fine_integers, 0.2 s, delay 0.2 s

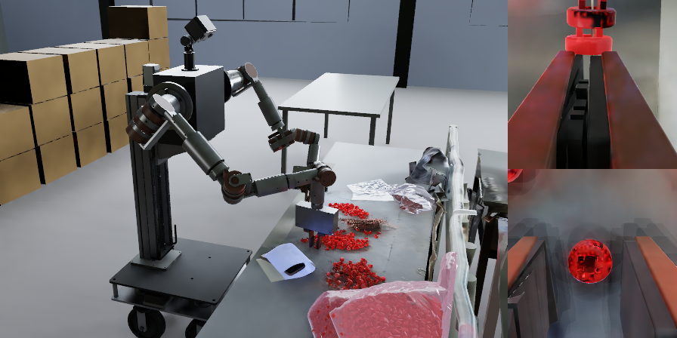R 666 -261 17, 0 1 -100, 97 -23 0, 20. L 589 -72 87, 6 -71 -71, -100 -9 0, 1. Base. Head 0 50. Camera 958 -1797 866, -30 89 -34, 95 32 0
66562,-26139,1725,-24582,-19521,-102,2045,58916,-7156,8725,18454,-16886,7640,103,0,0,0,-4,8731

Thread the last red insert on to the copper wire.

66606,-26078,1787,-24587,-19506,-148,0,58915,-7157,8724,18440,-16900,7667,0,0,0,0,0,8716
